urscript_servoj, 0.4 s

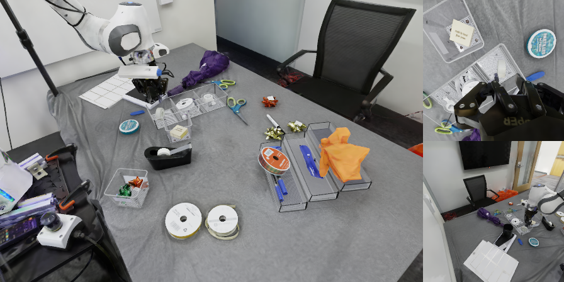R joints -18 24 25 -127 -17 148 -26, 544 84 105, 0 2 -100, -69 72 2, 42. Camera 271 -752 633, 39 63 -67, 81 -58 -7
servoj([-0.3106, 0.4201, 0.4398, -2.2094, -0.2953, 2.5771, -0.4495])
rq_move(134)

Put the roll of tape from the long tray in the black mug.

servoj([-0.2348, 0.5356, 0.3531, -2.1629, -0.3839, 2.6466, -0.3938])
